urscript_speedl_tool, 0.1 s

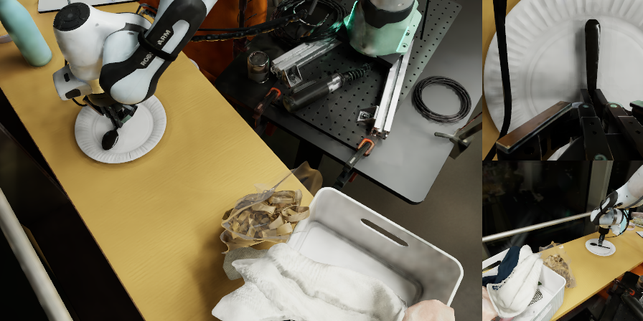R -307 898 573, -1 100 0, 94 1 -34, 9. Camera 919, 0 89 46, 100 0 0

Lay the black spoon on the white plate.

speedl(in_tool([0.000, 0.000, 0.000, 0.00, 0.00, 0.00]), a=5)
rq_move(254)
